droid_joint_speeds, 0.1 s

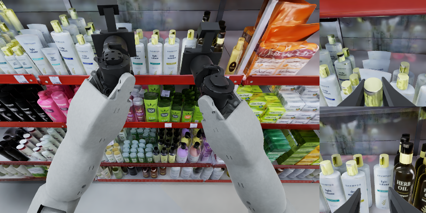R joints -25 -9 29 123 -31 -46 -41, 623 -25 808, 99 12 1, 12 -99 -5, 36. L joints 30 22 -19 -126 45 52 -59, 630 207 853, 97 23 -1, 23 -97 -3, 21. Torso joints -345. Base. Camera 157 62 1042, 68 2 -73, 2 -100 -1

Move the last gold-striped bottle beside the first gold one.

[0.10, -0.19, -0.21, 0.14, -0.11, -0.03, 0.13, 0.60, 0.08, -0.24, -0.25, 0.08, -0.18, 0.03, -0.05, 0.89, 0.000, 0.000, 0.000, 0.00]
